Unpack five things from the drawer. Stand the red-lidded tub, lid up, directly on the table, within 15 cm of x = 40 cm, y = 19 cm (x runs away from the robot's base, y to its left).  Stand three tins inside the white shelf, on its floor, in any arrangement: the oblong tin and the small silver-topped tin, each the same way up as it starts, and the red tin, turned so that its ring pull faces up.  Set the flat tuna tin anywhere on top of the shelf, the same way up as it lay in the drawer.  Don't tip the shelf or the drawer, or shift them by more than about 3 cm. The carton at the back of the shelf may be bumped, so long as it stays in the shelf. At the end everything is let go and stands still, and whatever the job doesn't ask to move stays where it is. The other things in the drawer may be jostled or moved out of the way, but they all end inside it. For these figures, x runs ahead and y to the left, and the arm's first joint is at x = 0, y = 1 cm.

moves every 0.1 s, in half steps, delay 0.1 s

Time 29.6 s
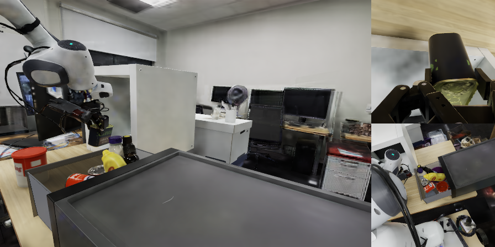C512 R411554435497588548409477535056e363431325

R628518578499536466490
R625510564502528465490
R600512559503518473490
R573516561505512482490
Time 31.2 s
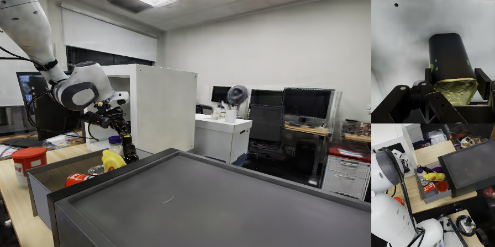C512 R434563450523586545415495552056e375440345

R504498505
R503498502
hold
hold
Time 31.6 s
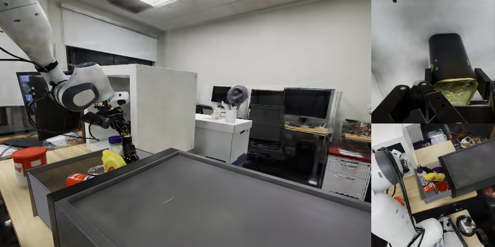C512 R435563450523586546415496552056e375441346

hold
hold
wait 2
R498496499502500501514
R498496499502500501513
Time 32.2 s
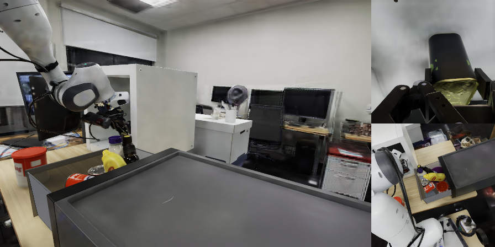C512 R435563450524586546415496552056e375441346

R498496499502500501513
R497500498499500502508
R489486483
R484470473
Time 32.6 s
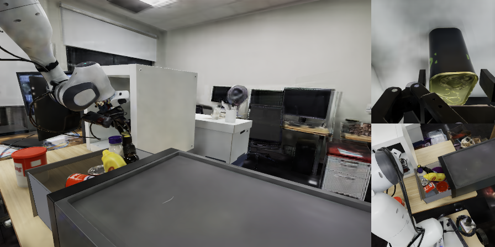C512 R435562451524585547415496552069e375440345

R464458457500502507500
R442454435500506514500
R408468415502512526500
R385480402506516535500
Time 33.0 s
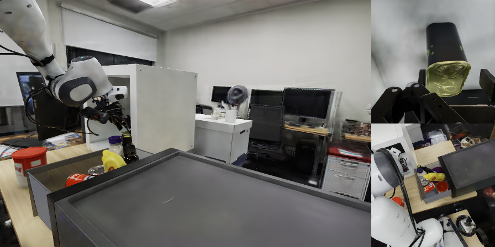C512 R431555448523584549417490555069e372437340

R371490390508518539500
R368494385509518540500
R390482369513524535490
R414468358519528529490
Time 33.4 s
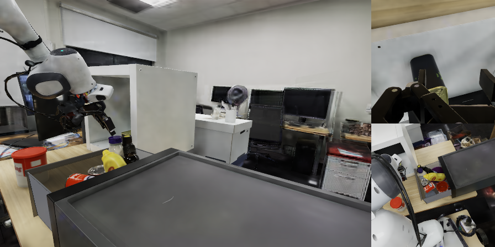C512 R415554436514584552429472564067e363432328

R470448347523532516492
R510432341526534505500
R551422344528536494500
R574418345527538489500
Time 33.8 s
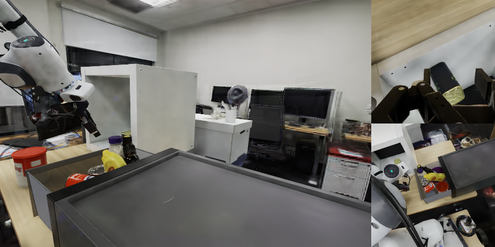C512 R417546415521579558445461573059e353430312

R583424346524540485500
R589430348521544483500
R579464339512558489500
R567496331504572493500
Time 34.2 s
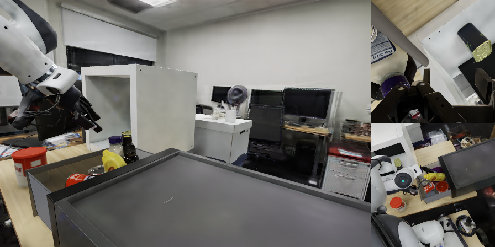C512 R432536393541570558461455581059e343431300

R538542335491582503500
R517576345482588512500e444510612
R504594368479582517500
R501600387479578520500
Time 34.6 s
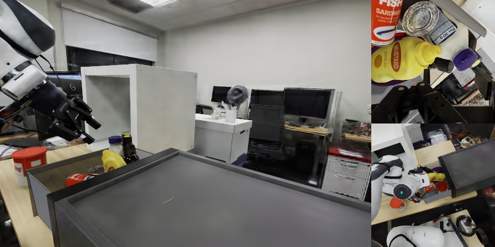C512 R436542369559574533500459591059e332433308

R506598422485560519500
R511598452489546517500
R510582478494528513500
R509566497499516509500
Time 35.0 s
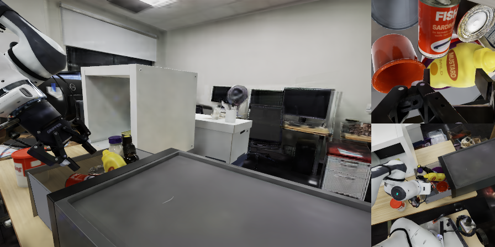C512 R437556357560579510526469591059e331436326

R506542509504508505500
R503522514505504503500
R500510514506502502500
R500504514506502502500
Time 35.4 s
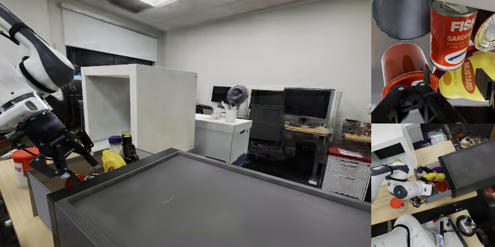C512 R438561357559580507529470591059e333437334

R500504514506500502500
R500504514506500502500
R499504512
R501502506
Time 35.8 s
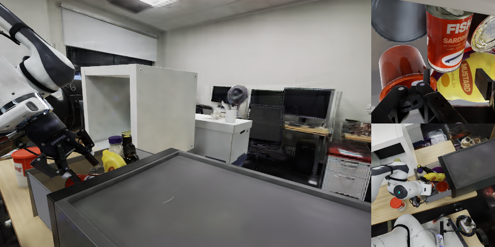C512 R438561358559580509530468590059e333437334

hold
hold
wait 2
R500514500499498504500
R502526501500496507500
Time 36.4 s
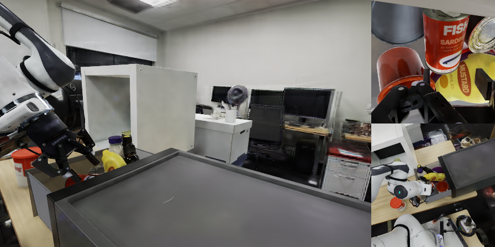C512 R438561359559580510530467590059e334437335

R503536499501494510500
R503538499499494512500
R503536499499494512500
R503534502501494510500
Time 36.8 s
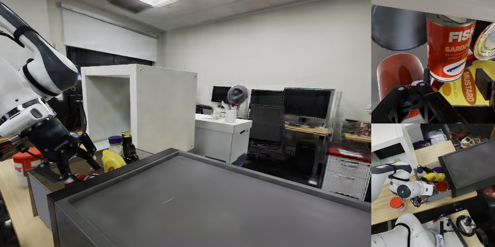C512 R439566359555583511530468590059e337437337

R502532504501494510500
R503532502499494509500
R503528502499494509500
R503526502500494507500
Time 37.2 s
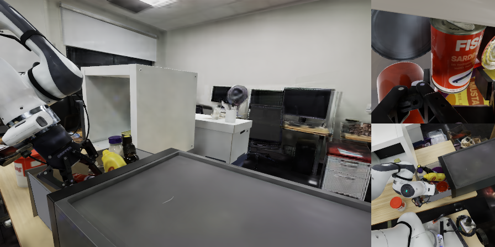C512 R439570359552584513530467590059e341437339

R502518501498494506500
R500512500498494503500
R497506501496496502500
R497504501
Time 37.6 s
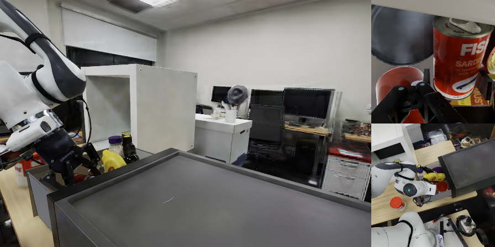C512 R440572359550585514530467590059e344437340

R497502501
hold
hold
R497502498
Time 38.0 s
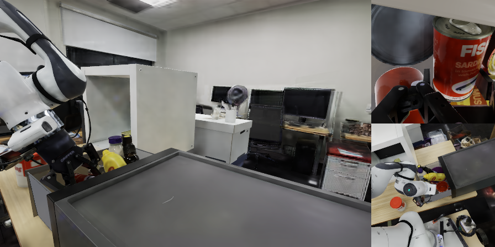C512 R440572359550586514529468590059e344437340

R497502498
R497500498
hold
hold
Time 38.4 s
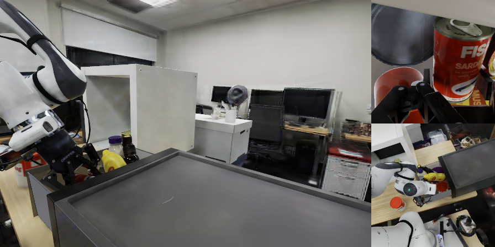C512 R440572359549586514528469591059e345437340

hold
hold
hold
R498498499500500500460
